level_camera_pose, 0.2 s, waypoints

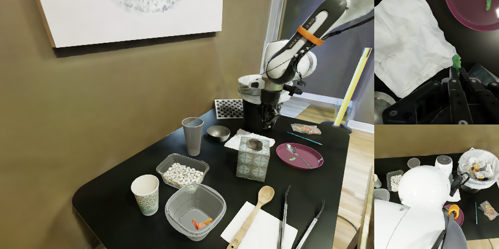R 334 409 736, 1 100 -3, 25 -4 -97, 7. Camera 562, -2 47 88, 100 4 0
R583602434501600497525496403007

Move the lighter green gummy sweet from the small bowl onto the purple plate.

R604604419500600500508500400000
